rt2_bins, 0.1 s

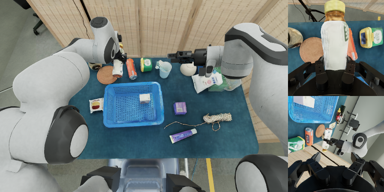R 651 -79 324, 10 95 -31, -39 32 86, 85. L 723 220 152, 13 -2 -99, 7 -100 3, 51. Camera 244 1 858, 36 5 -93, 10 -99 -1

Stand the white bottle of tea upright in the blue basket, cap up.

0 129 134 126 128 128 128 0 123 126 133 128 123 119 220
